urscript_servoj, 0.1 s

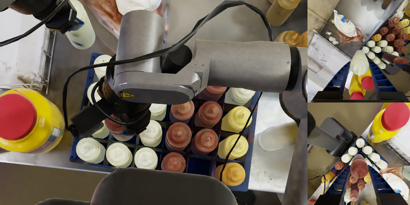R joints -100 -33 70 -101 76 -80 49, 252 72 308, -19 19 -96, 76 65 -2, 55. L joints -105 75 -80 -94 -70 -79 -85, 435 180 398, 16 -20 -97, -76 -65 1, 55. Camera 126 -13 1169, 19 2 -98, 10 -100 0
servoj([-1.7420, -0.5806, 1.2195, -1.7626, 1.3285, -1.3913, 0.8589]) # right
rq_move(118) # right
servoj([-1.8398, 1.3095, -1.3914, -1.6441, -1.2210, -1.3729, -1.4807]) # left
rq_move(119) # left

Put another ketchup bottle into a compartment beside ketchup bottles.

servoj([-1.8476, -0.7071, 1.1428, -1.8393, 1.1903, -1.4589, 0.8773]) # right
rq_move(152) # right
rq_move(153) # left
